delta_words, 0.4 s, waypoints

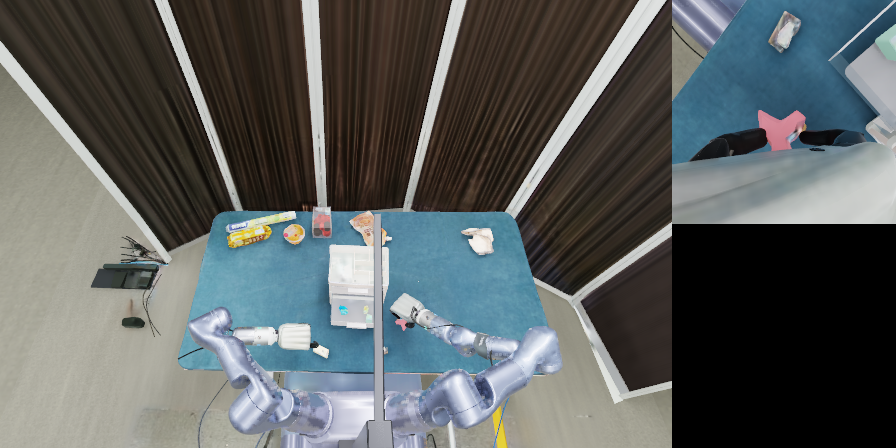R 226 1309 435, -4 98 -20, -68 12 72, 28, tips -2 94 112, -15 120 137, -22 85 85, -38 77 76, -54 79 68. L -115 1304 360, 27 96 10, 96 -26 -13, 46, tips -5 88 120, 8 127 142, 19 82 84, 31 76 70, 49 80 63. Camera 1411, -1 84 54, 100 1 0

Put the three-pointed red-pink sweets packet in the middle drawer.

R left 31 up 76 away 9 tipaway 10 ccw 12 tipright 5 close 9t500500500l500500500 L up 1 tipaway 0 open 5t500500499i500498500
